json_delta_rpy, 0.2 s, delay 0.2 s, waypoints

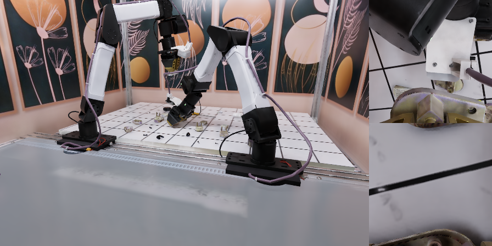R 311 89 14, 14 61 -78, 98 -22 0, 54. L 311 91 255, 16 -12 -98, -96 21 -19, 13. Camera -599 -283 295, 91 32 -28, 33 -94 0

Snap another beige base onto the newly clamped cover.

{"right": {"position": {"x": 0.1, "y": 0.1, "z": 0.0}, "rotation": {"roll": -0.2, "pitch": 0.0, "yaw": 0.2}, "grip": 0.21}, "left": {"position": {"x": -0.6, "y": 0.3, "z": 0.6}, "rotation": {"roll": -0.1, "pitch": -0.4, "yaw": -0.2}, "grip": 0.00}}
